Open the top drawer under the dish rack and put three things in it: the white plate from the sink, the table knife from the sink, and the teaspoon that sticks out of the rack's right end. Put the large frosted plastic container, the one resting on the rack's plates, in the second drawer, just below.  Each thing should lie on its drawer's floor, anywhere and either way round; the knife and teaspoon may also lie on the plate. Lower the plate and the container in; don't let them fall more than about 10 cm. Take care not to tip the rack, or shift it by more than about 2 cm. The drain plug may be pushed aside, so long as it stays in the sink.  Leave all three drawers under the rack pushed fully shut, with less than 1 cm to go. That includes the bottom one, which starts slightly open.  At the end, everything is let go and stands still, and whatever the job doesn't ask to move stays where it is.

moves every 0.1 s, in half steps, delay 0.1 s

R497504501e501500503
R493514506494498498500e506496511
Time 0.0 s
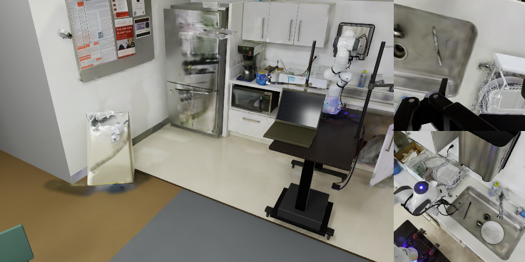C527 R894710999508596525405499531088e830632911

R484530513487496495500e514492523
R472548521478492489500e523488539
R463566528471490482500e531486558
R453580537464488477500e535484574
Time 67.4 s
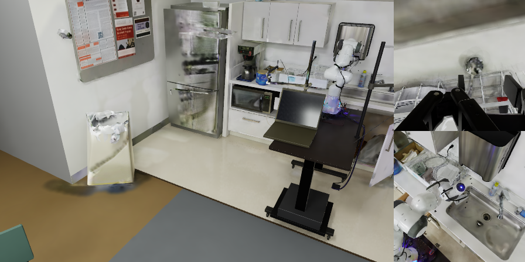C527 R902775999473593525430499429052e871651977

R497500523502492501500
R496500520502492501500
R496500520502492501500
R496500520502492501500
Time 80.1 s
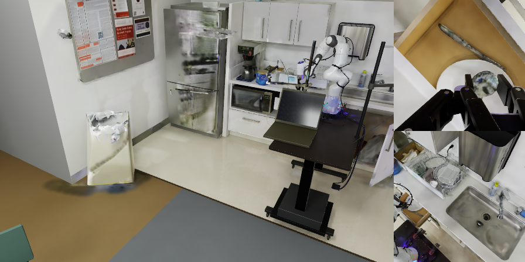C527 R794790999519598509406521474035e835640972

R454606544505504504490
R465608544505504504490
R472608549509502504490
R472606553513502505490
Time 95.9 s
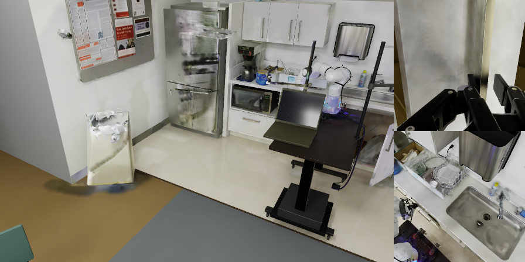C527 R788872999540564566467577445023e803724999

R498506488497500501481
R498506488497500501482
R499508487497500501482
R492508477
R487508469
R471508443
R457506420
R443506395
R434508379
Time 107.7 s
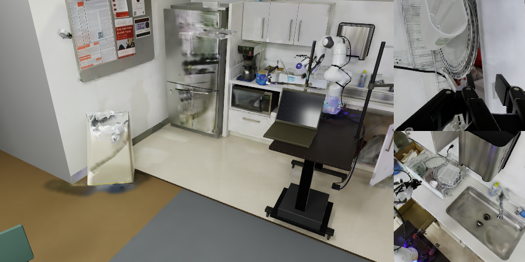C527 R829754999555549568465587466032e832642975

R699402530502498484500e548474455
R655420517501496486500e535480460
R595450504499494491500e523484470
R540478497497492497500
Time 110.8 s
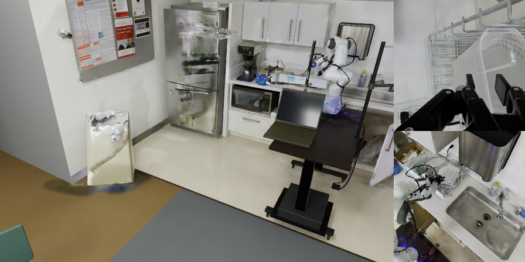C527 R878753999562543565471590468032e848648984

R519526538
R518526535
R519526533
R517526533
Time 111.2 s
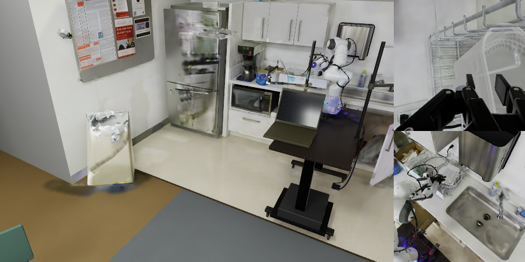C527 R880755999563543565472590468032e849650986

R515524532
R510522528
R507522525
R504520521
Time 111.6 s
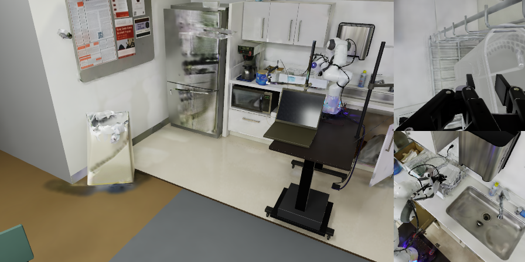C527 R881755999563542565472591469032e850651987

R505518519
R503518519
R504518517
R504518517
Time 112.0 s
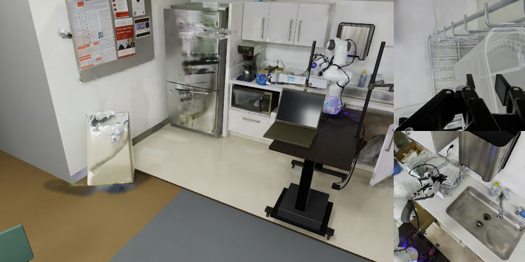C527 R882756999563542565471591469032e850652988

R502514512
R499506508
R497500503
R496496500
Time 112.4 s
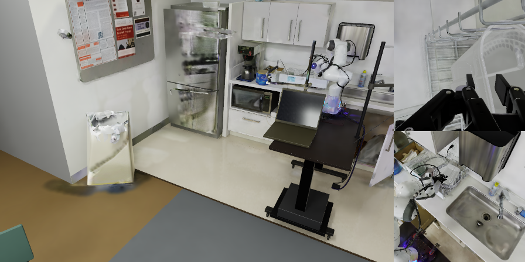C527 R882758999563543565470590469032e851654990

R496494499
R497494497
R499496497
R500496496
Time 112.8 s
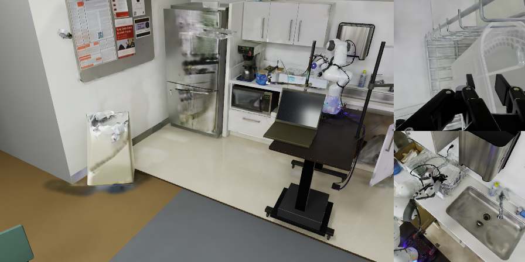C527 R882758999562543565470590470032e851654990

R501496496
R501496496
R501496496
R500496496
R500496496
R500496496
R500498496498500499468
R500498496498500499468
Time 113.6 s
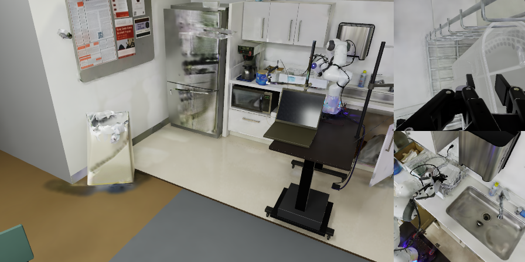C527 R882758999563542565470591470030e851654990

R500500496498500499472
R500500496498500499482
R500500494498500499491
R499506493498500499492
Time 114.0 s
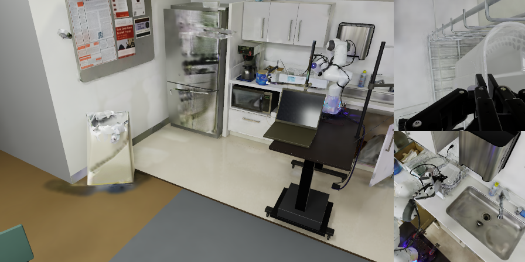C527 R882757999563542566470591470008e850654989

R494474498509500488492
R490436504520500478492
R483396506525500475493
R477368504526500478494
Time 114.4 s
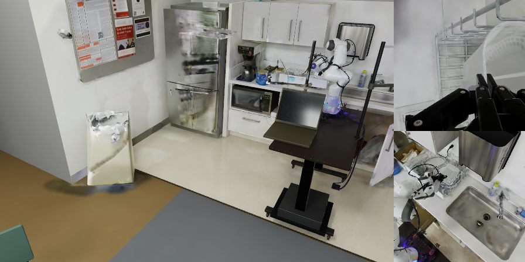C527 R882753999565536567476593474005e849652988

R472350495522500483500
R473334487519502486500
R467332474513502490500
R462338461507504492496
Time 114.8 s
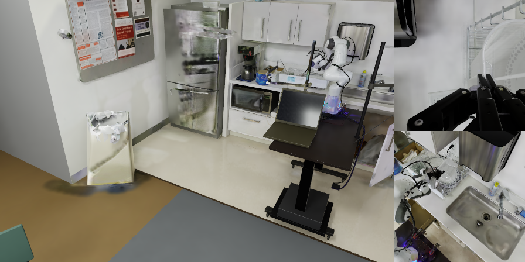C527 R877735999566525571483597482004e845647982

R472384463504504495496
R481430471
R495470481
R504492491
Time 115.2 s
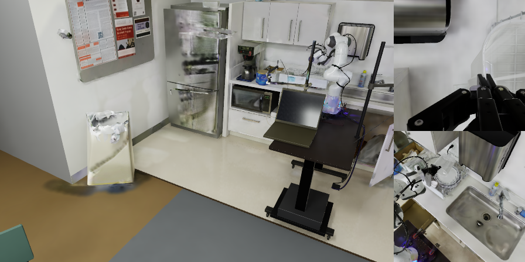C527 R872718999566521572486598485004e842640973

R505496498
R506490502
R505488504
R505486504
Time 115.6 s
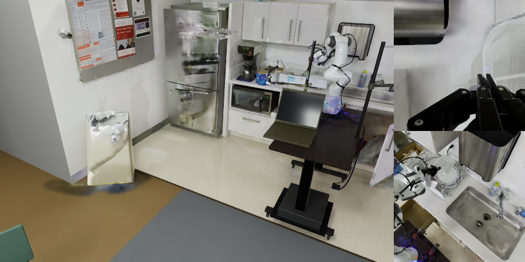C527 R872719999567522571485598484004e841639972

R504486506
R502490505
R502496505
R500500504
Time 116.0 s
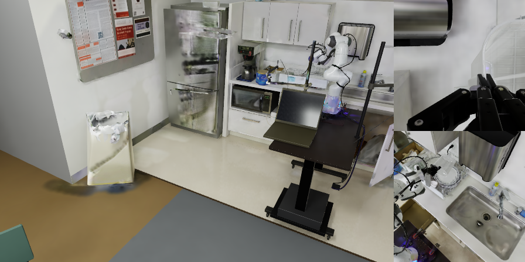C527 R872717999567521571485598485004e841639972

R501502503
R501504503
R501504503
R499504502
R499504504
R499504504
R499504502
R501504503
R501502503
R501502503
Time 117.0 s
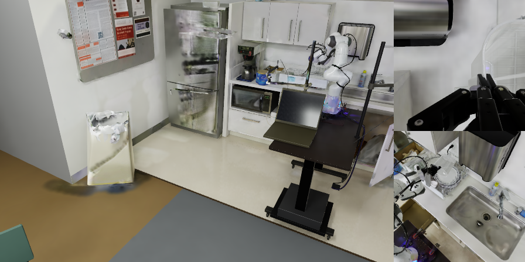C527 R872717999568521571485598485004e841639972

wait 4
R478496480
R456492459497500501496
R438490439
R427486419
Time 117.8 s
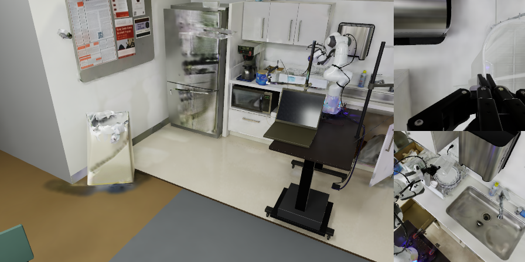C527 R870718999567522571484598484004e841639971

R424480405496500499496
R427478397
R430478395496500499496
R433480393496500500496
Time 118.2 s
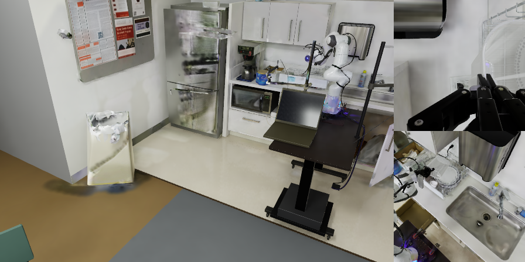C527 R858717999567524570483597483004e837636965

R437482393
R439484394
R439484394498500499496
R441486395
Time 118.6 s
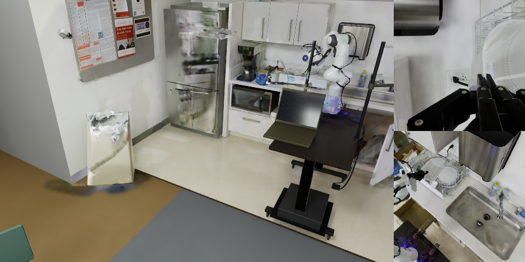C527 R848716999566527570482596480004e834633956

R441486395498500499496
R444488393498500499496
R445488394
R445488394499498497496
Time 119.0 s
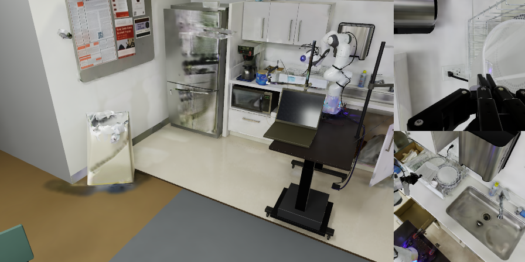C527 R837716999565529570480596479004e831631948

R447488397499498497496
R448488397
R448486397499500497496
R448486397
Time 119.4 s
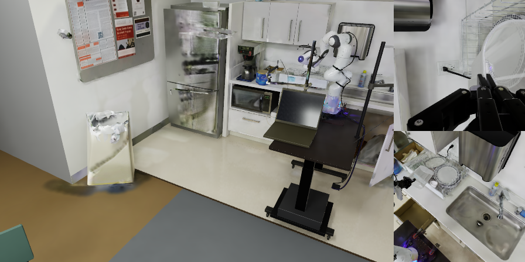C527 R827717999565531570480595477004e828630939

R450486400498500499496
R449490402
R451492403498500499496
R454494406498500499496
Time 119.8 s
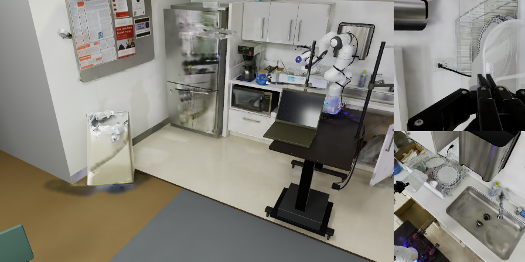C527 R817717999564533569479594474004e827630931

R454500410497500501496
R455506413496500500496
R456516416495500502496
R457522420492500503496
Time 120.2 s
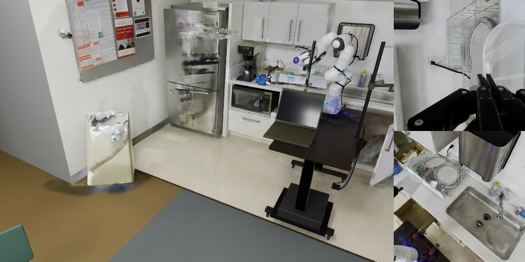C527 R807720999563537568478593471004e827630926

R459532425491500505496
R459538430489500506496
R463548436486500507496
R464556440484500507496
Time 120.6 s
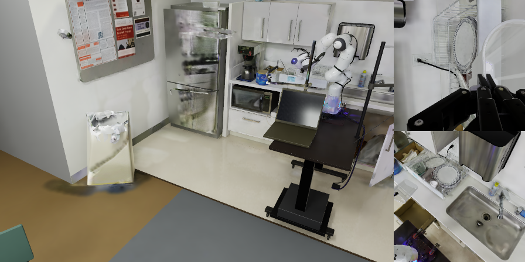C527 R799726999561543566474590465004e826630925

R465568447484500509496
R465576454483500510496
R466582461482500512496
R465586464481502514496
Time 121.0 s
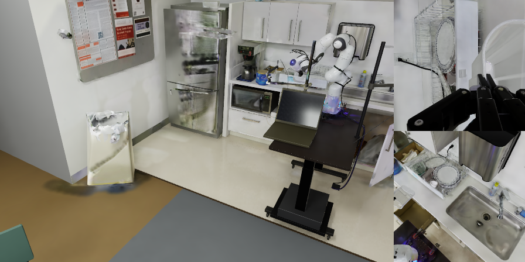C527 R793736999559551562471585457004e825630928

R464590471483502515496
R461590474485502516496
R461594480488504514496
R462594483488504514496
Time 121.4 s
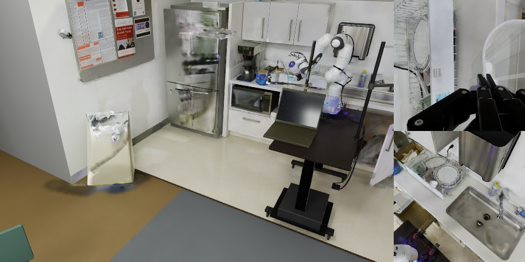C527 R788748999556560557468579448004e823630936

R463598490488504513496
R465598497491502512496
R465600506496500509496
R470602512496500509496
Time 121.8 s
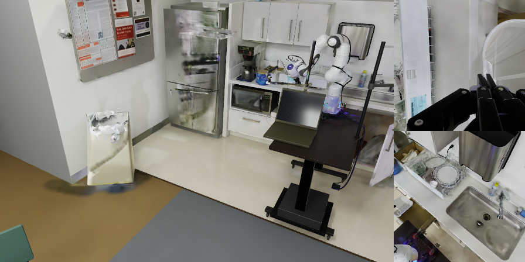C527 R784762999554567551463573443004e820633948

R475588514499500508496
R478588517500500506496
R479590520500500506496
R479594520500500506496
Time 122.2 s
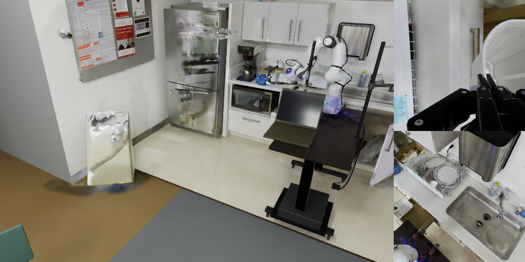C527 R781775999552570548462570440004e817638962

R480600518
R478604517500502504496
R476604516500500504496
R476604516
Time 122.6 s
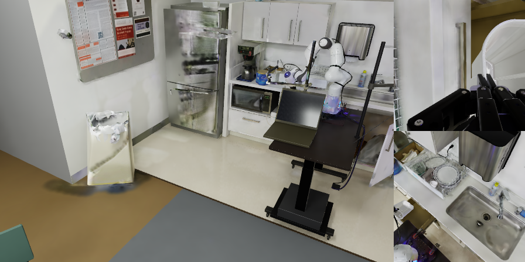C527 R779789999551573546460567438004e814645975

R476604516503500503496
R478602517503500503496
R481602520
R486602525
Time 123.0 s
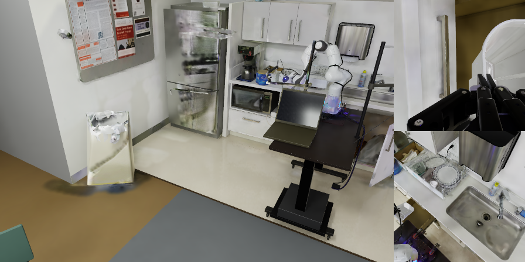C527 R776804999550575544458565436004e809656986

R489600528504498500496
R499598536508498497496
R506594543510496491496
R517588554516496487496
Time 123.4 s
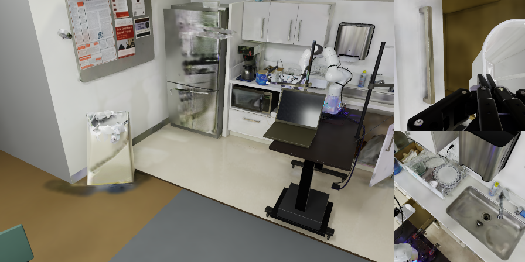C527 R775818999550575543459564435004e806667994

R522582558517496485496
R524578564519494484496
R526576564520494482496
R527574567520494482496
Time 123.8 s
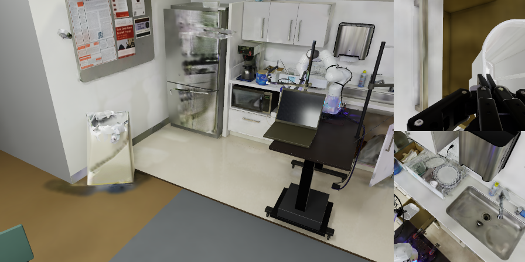C527 R780830999555570546464569438004e801680998

R527574567520492482496
R528574569522492483496
R528572569522492483496
R529568572525494486496
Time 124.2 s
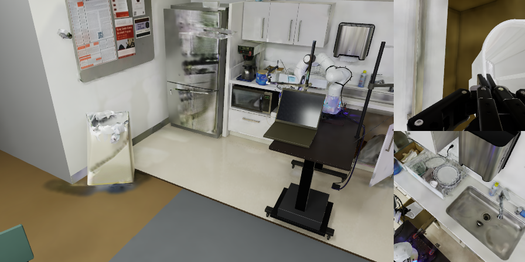C527 R785840999560562550472576441004e798693999

R527560571526494489496
R516542556523494492496
R514534551522494494496
R509526547521494496496
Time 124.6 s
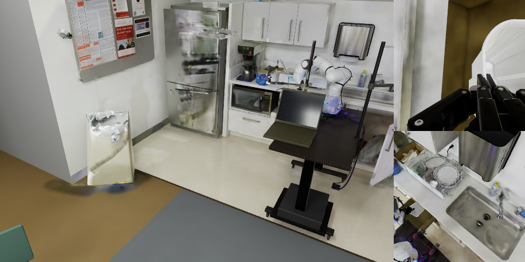C527 R790849999564555555476581447004e795705999

R510522545521494496496
R505514536519494497496
R504512532516492498496
R503510529516492498496
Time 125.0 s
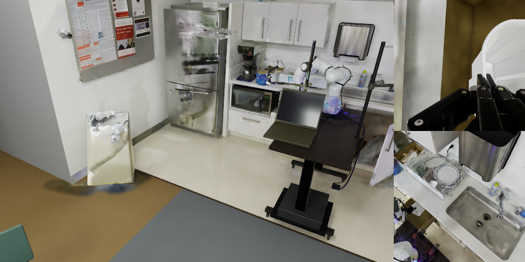C527 R792853999565551557477584451004e795711999

R502508527516492498496
R503510525516492498496
R503510525513494499496
R504510523513494499496
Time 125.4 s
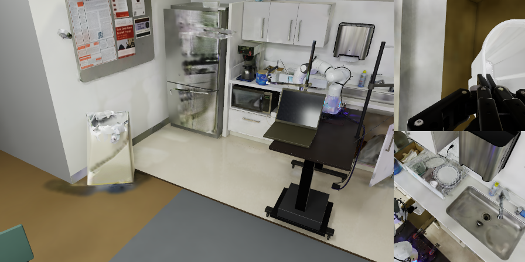C527 R794855999565548559478586454004e795714999

R504512523513492499496
R501510520512492498496
R499506514511492500496
R496504509509492499496
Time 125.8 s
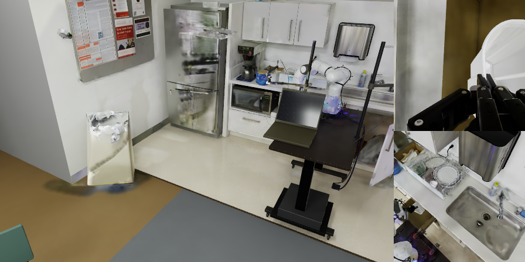C527 R795856999565546560479587456004e795716999

R494502509508492501496
R495502507508492501496
R495502507508492501496
R495502507506494500496
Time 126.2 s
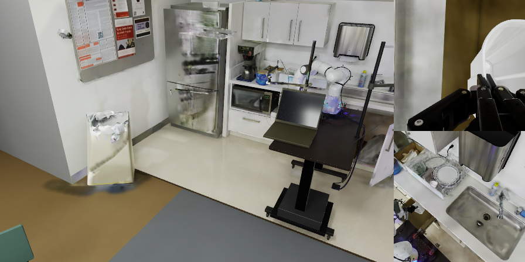C527 R795856999565545561479588457004e794717999

R496498505
R496496505
R497496503
hold
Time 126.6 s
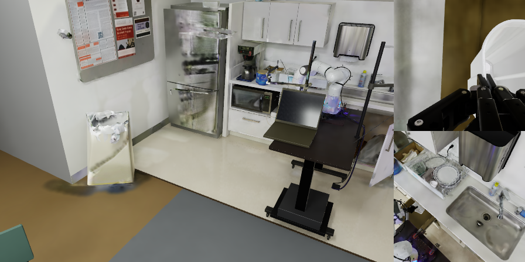C527 R794857999563543564481589459004e793718999

hold
hold
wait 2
R500504496496500500528
R497508492493500501528
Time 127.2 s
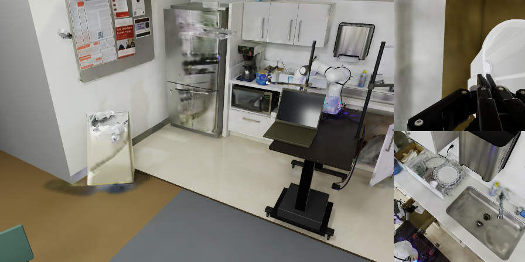C527 R794857999563543564481589459005e793718999

R491526484483500504525
R488542476474500507516
R487554469465502507507
R490562466460504508500
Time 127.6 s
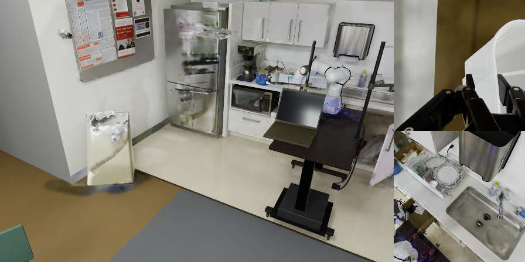C527 R792859999561548563479586454032e793718999

R488552454458504507500
R483540446457506506500
R464496428467504508500
R448452410475502509500
